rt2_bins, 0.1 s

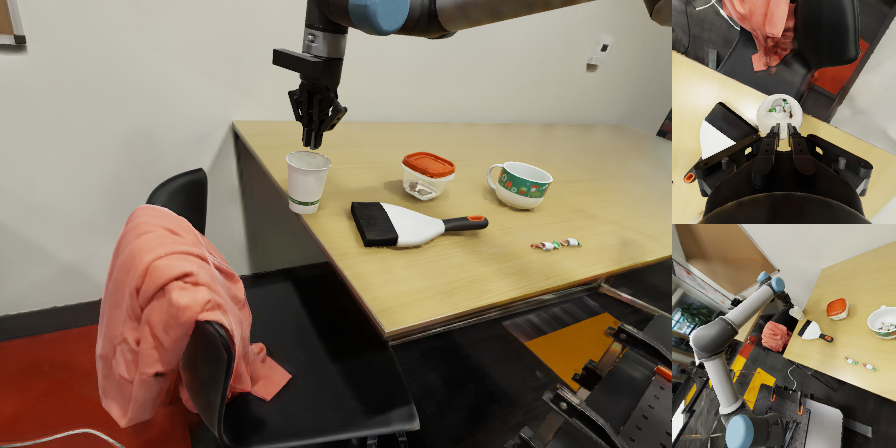R 781 46 149, -1 0 -100, 98 20 -1, 12. Camera 191 536 421, 60 -61 -51, -63 -76 16

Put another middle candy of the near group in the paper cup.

0 128 128 128 128 128 127 218
